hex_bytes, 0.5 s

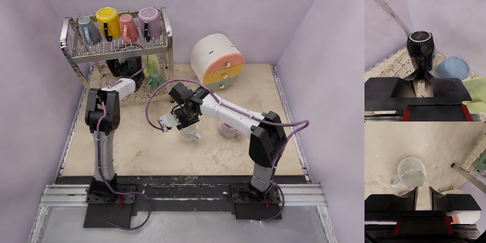R 30 732 424, -22 96 19, -47 -28 84, 33. L -322 732 722, -69 23 69, 71 1 71, 14. Camera 858, 0 87 49, 100 -1 0

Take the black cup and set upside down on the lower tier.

7FB8057FE8008008009F58058028008078087F5FFF
